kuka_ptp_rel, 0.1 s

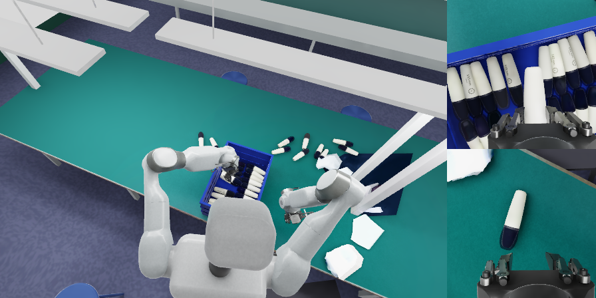R joints 69 61 -154 119 -38 21 -29, 323 -400 120, 2 -34 -94, -29 90 -33, 54. L joints -45 -79 98 -81 139 -23 -50, 516 -23 184, 7 -10 -99, 89 -45 11, 33. Camera -108 1 1444, 55 3 -83, 9 -100 3

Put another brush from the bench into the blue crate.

R: PTP_REL {A1 -1.03, A2 -2.15, A3 0.46, A4 0.07, A5 0.79, A6 -1.43, A7 -3.43}
R: GRIP(54.8)
L: PTP_REL {A1 1.74, A2 -0.52, A3 0.26, A4 1.40, A5 -0.30, A6 -0.86, A7 0.95}
L: GRIP(19.8)
